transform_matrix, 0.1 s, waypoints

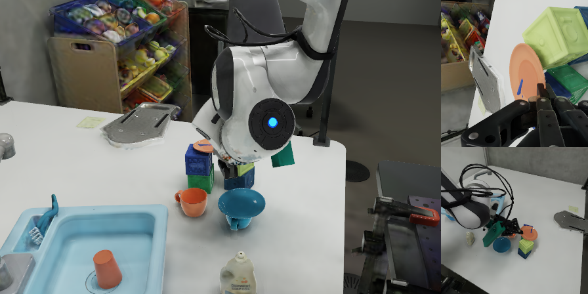R 536 -247 118, 40 -70 -59, -29 51 -81, 3. Camera 340 492 569, 22 -84 -50, -97 -25 0
matrix: -0.867 -0.293 0.404 0.536 -0.499 0.507 -0.703 -0.247 0.001 -0.810 -0.586 0.118; gripper: 0.003

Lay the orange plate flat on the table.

matrix: -0.870 -0.298 0.393 0.533 -0.494 0.527 -0.692 -0.245 -0.001 -0.796 -0.606 0.132; gripper: 0.000
